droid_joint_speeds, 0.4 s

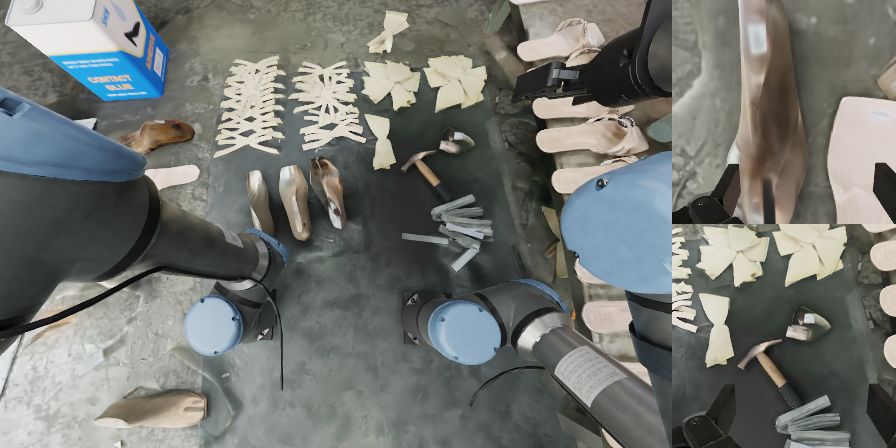R joints -73 -55 -113 -76 82 16, 379 -317 410, 46 -2 -89, -4 -100 0, 88. L joints -26 -96 -121 -48 95 -45, 307 633 103, -4 11 -99, 95 32 -1, 88. Camera 88 -3 751, 23 2 -97, 2 -100 -2

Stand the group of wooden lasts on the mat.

[0.00, 0.00, 0.00, 0.00, 0.00, 0.00, 0.00, 0.13, 0.02, -0.04, 0.08, 0.03, 0.11, 0.00]
